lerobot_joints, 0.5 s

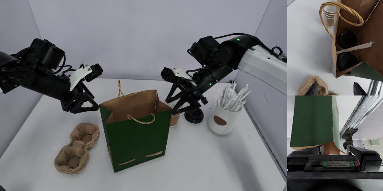R joints 35 104 109 -75 -44 -57, 253 -79 290, -20 71 -68, -98 -20 8, 50. L joints -30 75 77 -52 24 20, 261 168 284, 30 -64 -71, -88 -48 7, 49. Camera -149 14 676, 75 -1 -66, 2 -100 3
{"right_j1.pos": 34.7, "right_j2.pos": 103.7, "right_j3.pos": 108.9, "right_j4.pos": -75.0, "right_j5.pos": -43.8, "right_j6.pos": -56.6, "right_grip.pos": 54, "left_j1.pos": -30.2, "left_j2.pos": 74.9, "left_j3.pos": 76.9, "left_j4.pos": -52.0, "left_j5.pos": 23.8, "left_j6.pos": 20.2, "left_grip.pos": 53}

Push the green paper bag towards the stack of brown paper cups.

{"right_j1.pos": 30.4, "right_j2.pos": 90.8, "right_j3.pos": 100.7, "right_j4.pos": -67.8, "right_j5.pos": -41.5, "right_j6.pos": -47.1, "right_grip.pos": 100, "left_j1.pos": -26.9, "left_j2.pos": 61.1, "left_j3.pos": 66.1, "left_j4.pos": -43.6, "left_j5.pos": 32.4, "left_j6.pos": 22.0, "left_grip.pos": 100}
